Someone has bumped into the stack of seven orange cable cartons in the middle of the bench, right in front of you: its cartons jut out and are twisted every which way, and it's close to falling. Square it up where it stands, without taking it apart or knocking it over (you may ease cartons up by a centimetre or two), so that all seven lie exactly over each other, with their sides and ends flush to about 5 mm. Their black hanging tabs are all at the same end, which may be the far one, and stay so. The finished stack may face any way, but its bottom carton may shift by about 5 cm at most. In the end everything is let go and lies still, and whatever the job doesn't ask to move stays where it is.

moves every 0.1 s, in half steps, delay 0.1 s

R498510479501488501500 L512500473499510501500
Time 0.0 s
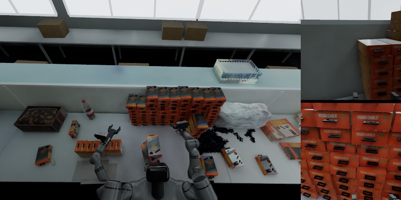C549 R564770412483557581598498522066e584757304 L430773405525529592596501473066e437760284

R495520456501474501500 L526502444497518503500
R505522457500480503500e561502454 L519504446497516503500
R503520459500480503500e566496452 L520506447496516501500e472494462
R502524452501474501500 L526504439494520503500e468490458
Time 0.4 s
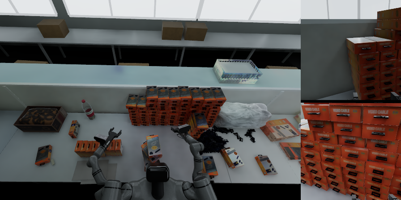C549 R563773405470556577593499537066e590758298 L435773396535531588593501463066e435760280

R505522460500480503500 L515504447496516504500
R503522459499480504500 L517506447497516503500
R499520452501474504500 L527508437497520503500
R503520459500480503500e535490464 L520508447496516501500
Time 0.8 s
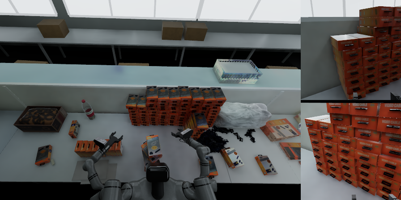C549 R562778395455554571584499554066e598757290 L440774384546534582587503450066e431758274

R503520459500480503500e532488470 L520508447496516501500
R499522452501474501500 L526510439496520504500
R501520459499480504500 L520510447497516503500e483488475
R499518458499480504500 L519510449497516503500e483488475
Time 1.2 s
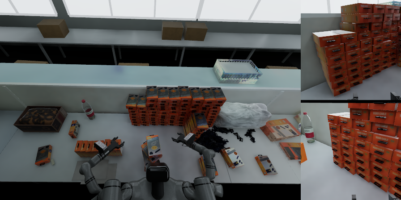C549 R562782387443553563574500567066e604755285 L445776373555537575580503440066e429757269

R498522451500474503500 L520514439494520503500
R499520458500480503500 L519514449496518501500
R499518460500480503500 L519516449496516501500
R498522451501474504500 L524520440494520503500
